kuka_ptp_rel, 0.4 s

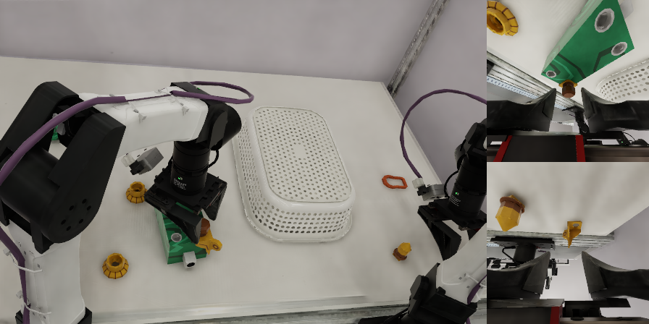R joints -31 92 56 -70 11 -35, 118 -436 71, -35 -3 -94, 10 -99 0, 69. L joints -43 96 72 -66 0 -97, 196 76 88, 0 0 -100, 81 -59 0, 56. Camera -249 190 731, 66 -24 -71, -15 -97 19

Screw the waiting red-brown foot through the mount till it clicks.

R: GRIP(69.8)
L: PTP_REL {A1 0.15, A2 2.23, A3 2.43, A4 -1.49, A5 0.11, A6 2.19}
L: GRIP(9.7)
